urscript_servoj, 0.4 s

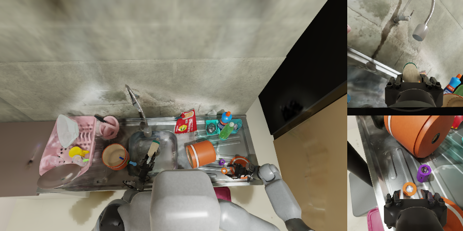R joints 37 -27 -95 107 24 -2 -59, 240 -402 144, 19 49 -85, 92 -39 -2, 60. L joints 101 -51 -11 -122 -47 -24 -2, 353 111 256, 93 -37 1, -31 -77 56, 48. Camera 31 -9 1378, 47 -3 -88, -4 -100 1
servoj([0.6379, -0.4726, -1.6657, 1.8730, 0.4172, -0.0424, -1.0381]) # right
rq_move(83) # right
servoj([1.7683, -0.8885, -0.1921, -2.1365, -0.8272, -0.4132, -0.0379]) # left
rq_move(118) # left

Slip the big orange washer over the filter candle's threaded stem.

servoj([0.6424, -0.4478, -1.7087, 1.8720, 0.4187, -0.0421, -0.9999]) # right
rq_move(92) # right
rq_move(147) # left
